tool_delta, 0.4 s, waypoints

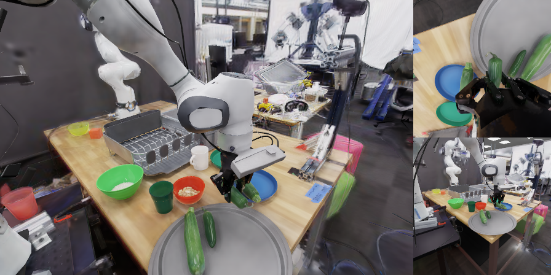R 60 419 464, 0 100 0, -88 0 -48, 37. Camera 497, -2 44 90, 100 5 0

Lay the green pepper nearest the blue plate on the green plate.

R382433483500500490501
